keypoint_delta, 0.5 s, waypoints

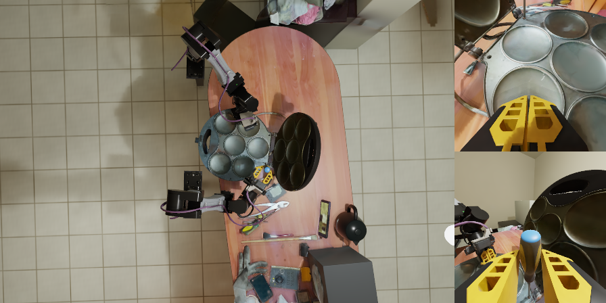R 208 1757 -61, 56 -8 83, 83 -5 -56, 26. L 150 1919 131, 27 68 -69, -94 1 -35, 0. Camera 1990, 3 100 1, 100 -3 0

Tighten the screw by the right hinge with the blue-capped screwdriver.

R485502514553503464507505488 L498507505498509509498509510
